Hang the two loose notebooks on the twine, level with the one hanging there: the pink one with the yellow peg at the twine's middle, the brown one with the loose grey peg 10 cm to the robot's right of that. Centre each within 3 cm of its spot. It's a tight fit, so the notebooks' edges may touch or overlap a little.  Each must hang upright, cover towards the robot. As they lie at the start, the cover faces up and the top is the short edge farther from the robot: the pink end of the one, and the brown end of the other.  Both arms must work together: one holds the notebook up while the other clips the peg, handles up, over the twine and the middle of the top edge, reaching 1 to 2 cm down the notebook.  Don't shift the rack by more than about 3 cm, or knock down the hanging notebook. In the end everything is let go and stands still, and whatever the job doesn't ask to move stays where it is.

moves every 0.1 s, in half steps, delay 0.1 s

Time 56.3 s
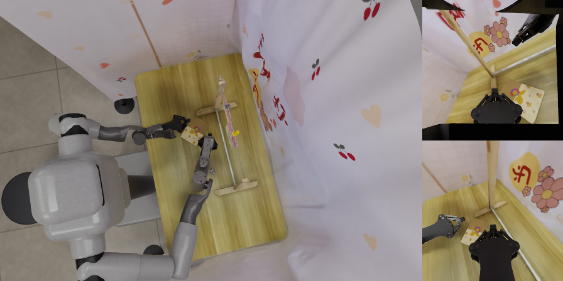C583 R496827299518552584598500479000e465768169 L473841318591523535521546414000e341791304

R493536507 L493512507485496505500
R493538507498498500500 L493510507486496503500
R493536507 L491512508487494505500
R495534507496498501500 L493514507485494505500
R493534507 L493510507485496505500
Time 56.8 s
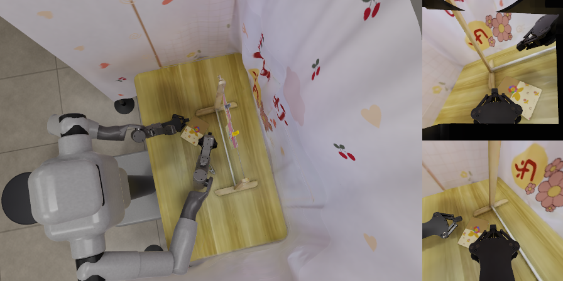C583 R496834302517552584598499480000e464770174 L472845320588532534523534409000e340790302

R493534507e487522517 L494512509487496505500
R493536507e485524517 L494512509486494503500
R495532507498498502500 L493512507486494503500
R495528507 L493510505487496505500
R497528507 L493510507487496505500
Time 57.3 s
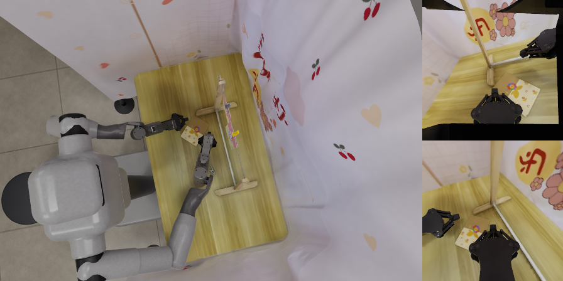C583 R496840303516553583598500481000e462773177 L470848321586539533525524406000e339790301

R493530505 L493508507489496504500
R493528505 L495508507491496504500
R493526503 L495506505490496502500e499502486
R493524503 L497506505490496502500e499502486
R494520503 L495506505493498503500
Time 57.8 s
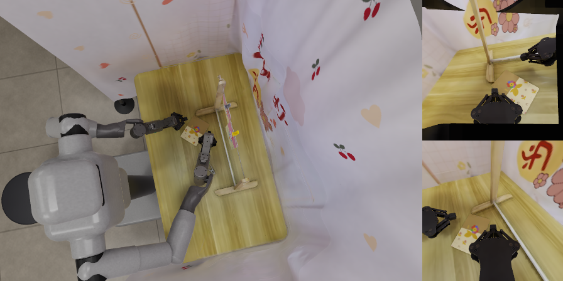C583 R496846305516553583598499481000e460775181 L469850322583546531528514405000e339790300

R494518503 L497506507494498503500
R494518501498498500500 L497504507494498501500
R492518502 L499504504492498502500
R494516503 L497504505494498501500
R493514503 L497504505496498501500
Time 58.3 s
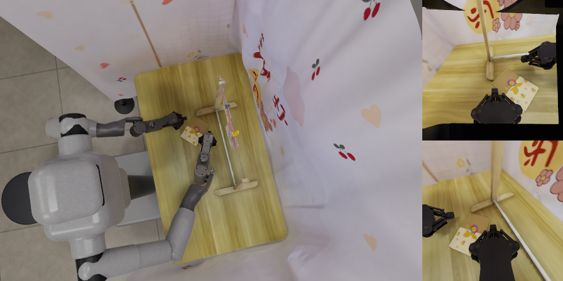C583 R495849306516554583598499482000e459776183 L468852322582549529528508404000e338790299

R494514501 L498504502496498501500
R494512501 L498504502494498503500
R494512501 L498504502
R494512501 L501500504496498501500
R494512501 L501502504
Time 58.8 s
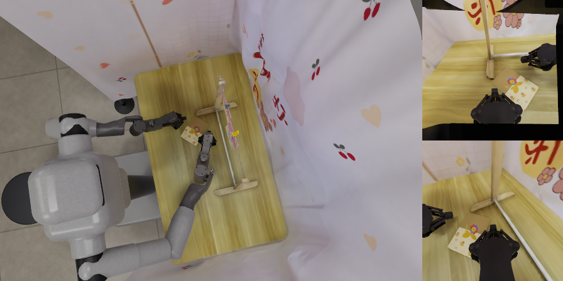C583 R495851306516554583598499482000e459777185 L467853323581552528529505405000e338790299

R494512501 L501500504496498501500
R492512502498498502500 L501502504
R492512502 L501500504496498501500
R494512501 L501502504
R494512501 L501500504496498499500
